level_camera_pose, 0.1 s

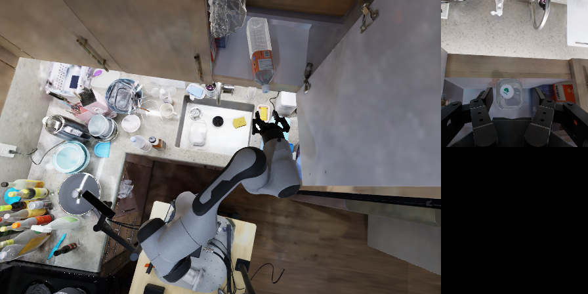R 175 816 269, -8 47 88, -100 -3 -7, 55. Camera 1532, 0 99 17, 100 0 0
R544704317492547588400497493055

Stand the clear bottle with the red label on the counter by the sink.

R549692325493542590400500493055
